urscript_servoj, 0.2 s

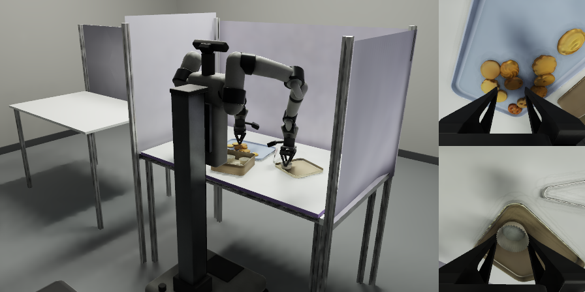R joints -74 36 -110 -82 14 15 -47, 390 -214 26, -19 -5 -98, 93 29 -20, 55. L joints -46 33 -63 -93 45 75 -8, 457 135 53, 1 1 -100, -78 -63 -1, 51. Torso joints 640. Base. Camera -1313 -1148 819, 73 59 -34, 63 -78 0
servoj([-1.2956, 0.6320, -1.9132, -1.4376, 0.2506, 0.2608, -0.8203]) # right
rq_move(98) # right
servoj([-0.8069, 0.5829, -1.0913, -1.6215, 0.7795, 1.3138, -0.1395]) # left
rq_move(111) # left
set_torso([0.640])
set_base([0.000, 0.000, 0.0000])

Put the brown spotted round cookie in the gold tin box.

rq_move(103) # right
servoj([-0.7769, 0.5691, -1.0811, -1.5978, 0.7861, 1.3137, -0.1147]) # left
rq_move(107) # left
set_base([0.000, 0.000, -0.0003])
